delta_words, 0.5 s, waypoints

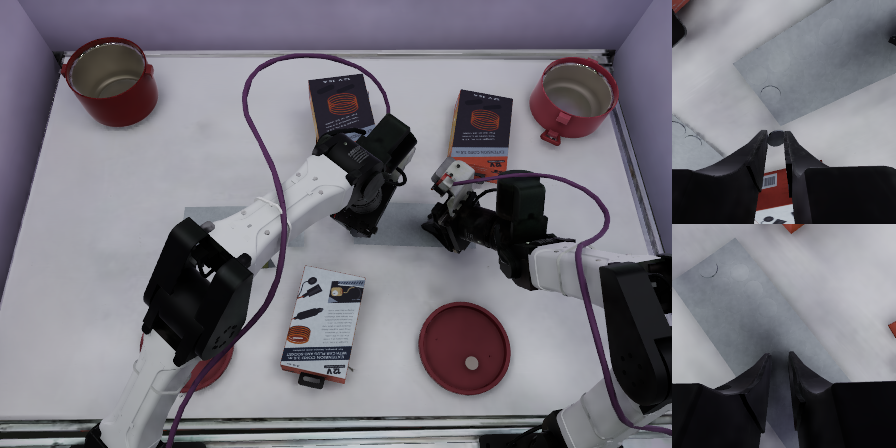R 178 832 389, -67 52 53, 61 -1 79, 16. L 52 809 369, 16 96 25, 86 -2 -50, 18. Camera 854, 2 91 42, 100 -2 0

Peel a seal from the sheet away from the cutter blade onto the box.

R left 4 up 3 away 5 tipnear 2 cw 1 close 1 L left 6 up 27 near 11 cw 1 close 7
